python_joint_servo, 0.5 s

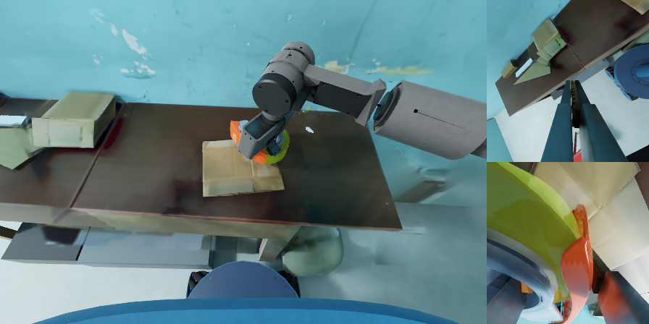R joints 12 103 -49 -92 -79 17, 493 -38 70, 13 15 -98, -72 70 1, 38. L joints -91 13 -111 -124 132 -7, 269 487 389, 46 2 -89, -56 -77 -31, 0. Base. Head 0 57. Camera 149 0 545, 54 0 -84, -1 -100 0
right.servo_j([0.212, 1.796, -0.857, -1.605, -1.378, 0.291])
right.gripper.move(0.038)
left.servo_j([-1.592, 0.220, -1.937, -2.171, 2.304, -0.114])
left.gripper.move(0.000)
base.move(0.000, 0.000, 0.000)
head.move(-0.001, 0.998)

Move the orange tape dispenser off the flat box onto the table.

right.servo_j([0.223, 1.798, -0.856, -1.595, -1.383, 0.289])
right.gripper.move(0.000)
